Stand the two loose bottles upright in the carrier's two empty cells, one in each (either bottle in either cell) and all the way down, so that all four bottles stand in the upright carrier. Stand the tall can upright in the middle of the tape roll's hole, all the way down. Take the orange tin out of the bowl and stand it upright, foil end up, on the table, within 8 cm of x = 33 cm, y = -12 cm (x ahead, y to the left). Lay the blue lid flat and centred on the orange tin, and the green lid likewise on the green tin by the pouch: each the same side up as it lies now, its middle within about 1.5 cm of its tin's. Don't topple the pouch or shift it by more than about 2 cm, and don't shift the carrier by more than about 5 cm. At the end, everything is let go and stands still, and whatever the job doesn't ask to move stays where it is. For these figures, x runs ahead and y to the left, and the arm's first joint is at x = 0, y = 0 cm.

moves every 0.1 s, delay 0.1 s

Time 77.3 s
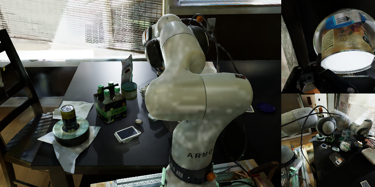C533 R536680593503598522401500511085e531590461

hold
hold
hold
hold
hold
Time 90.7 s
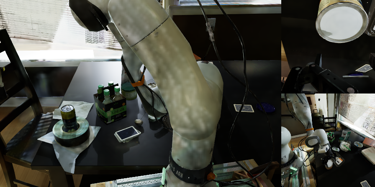C533 R572674465553584509476504597089e488533415

R577497561499499520500
R574499562500498518500
R572501561499498517500
R572504561497497517500
R574507561496497517500
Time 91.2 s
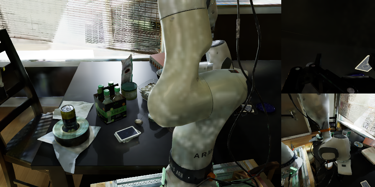C533 R605673484532594507474501597089e533526431

R575511561495497517500
R575515561495497517500e569542526
R572525561494497519500e566558533
R567536564493496521500
R559548562495497518500
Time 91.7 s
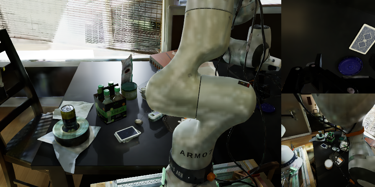C533 R634670500512599503469501595089e559534434

R554556559496498515500
R536564547498499511500
R521567538499500508500
R506559528500501506500
R497547522500501505500
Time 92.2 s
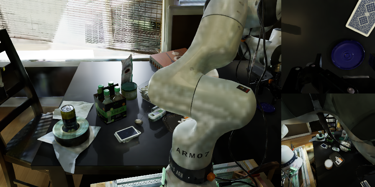C533 R651684512503600499467502594089e574554442

R493532517500501505500
R492520514501501505500
R491514512501502505500
R490513510501502505500
R489514508501502505500
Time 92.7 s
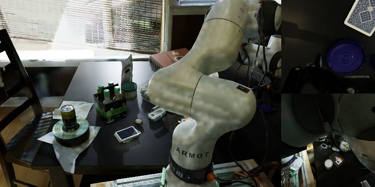C533 R652689514504600499466502594089e576561444

R489515507501502505500
R491514506501502504500
R496510504
R499505503
hold
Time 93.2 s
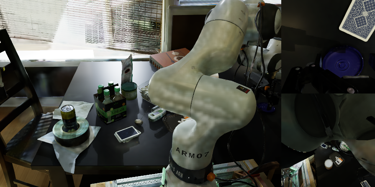C533 R649693516499600500468500595089e577564445

R500498501
R500497500
R499498499
R499499498
R499499498
R499499498
R499499498
R499499498
R499499498
R499499498
R498499498
R499499498
R499499498
R499498499
R499498499
R499498499
R495500498
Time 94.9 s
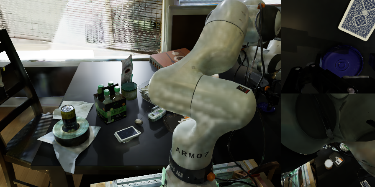C533 R649693516499600500468500595089e577564445

R491502496
R492507497
R494512499
R499513502
R504513504
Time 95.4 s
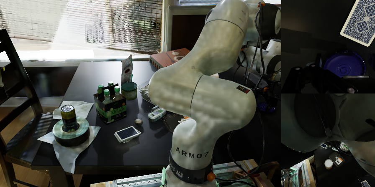C533 R647694514498600499468500595089e577563445

R508512506
R511511508
R514511508
R516511509
R515510509
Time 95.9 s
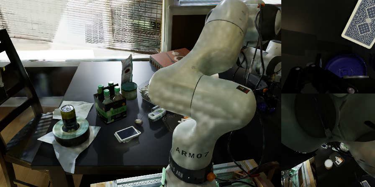C533 R647695514498600499468500595089e577564445

R513510508
R510510508
R509510508
R509509508
R509509508
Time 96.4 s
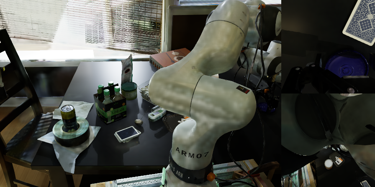C533 R648696514498600499469500595089e578565445

R508508508
R507505507
R505501505
R503499503
R502497501
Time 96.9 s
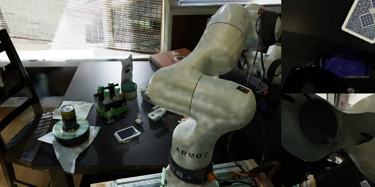C533 R650698516499600500468500595089e578569446

R500497500
R499498499
R498499498
R498499498
R498499498
R498499498
R498499498
R498499498
R498499498
R498499498
R498499498
R498499498
R498499498
R499498499
R499498499
R499498499
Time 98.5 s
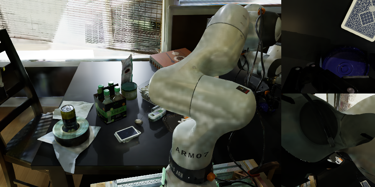C533 R651698516499600500468500595089e579569446

R499498500499500500480
R499498500499500500480
R499498500500500500482
R500500500500500500486
R500501499500500500486
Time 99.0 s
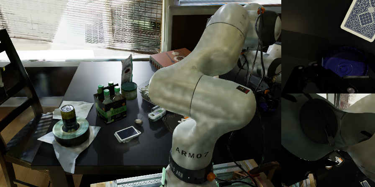C533 R650698516499600499468500595083e578568446

R501501500500500500486
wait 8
R501495500
R501489500
R497480498
R492472495
R475467484
R459465473
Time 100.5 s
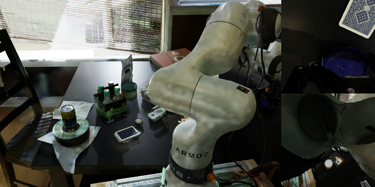C533 R651693517500600501468499595083e577565445

R439467461
R426468452
R416471444
R411473440
R410474437
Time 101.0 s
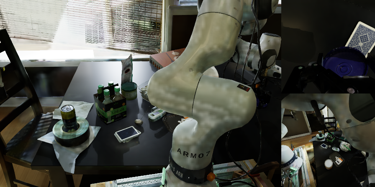C533 R628683504499600499466501594083e566543439

R411474438
R412475438
R414476440
R415477441
R417477443
